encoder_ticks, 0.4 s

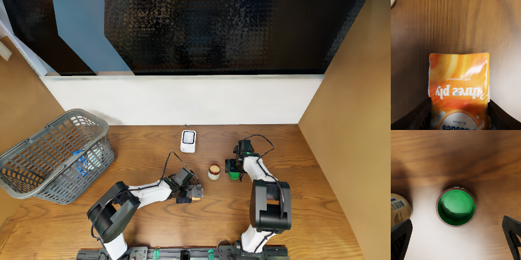R joints -5 100 63 -35 -1 1, 372 -281 84, 31 -2 -95, -8 -100 0, 96. L joints -44 105 53 -16 9 47, 259 -24 31, 17 -37 -91, -98 -1 -18, 49. Camera -49 -47 916, 64 -1 -77, -2 -100 0
1989,3186,2770,1648,2040,2058,96,1550,3239,2652,1864,2153,2579,49

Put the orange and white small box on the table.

1989,3186,2770,1648,2040,2058,97,1547,3240,2641,1873,2162,2576,38
